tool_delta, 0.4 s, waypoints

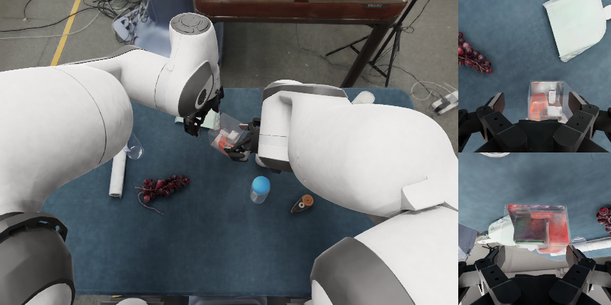R 10 730 379, -64 65 42, -54 1 -84, 79. L -69 667 398, 0 100 0, 54 0 84, 85. Camera 865, -1 91 41, 100 1 0

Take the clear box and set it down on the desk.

R569443417500499500460 L595432476501500500500
